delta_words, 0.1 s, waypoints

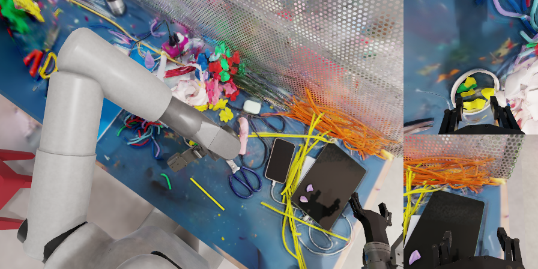R 478 728 -20, 31 55 77, 93 1 -38, 72. L -17 813 191, -24 93 27, -61 -37 71, 43. Camera 846, 0 97 24, 100 0 0

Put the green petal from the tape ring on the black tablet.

R open 1 L right 6 down 10 near 1 tipaway 1 open 1
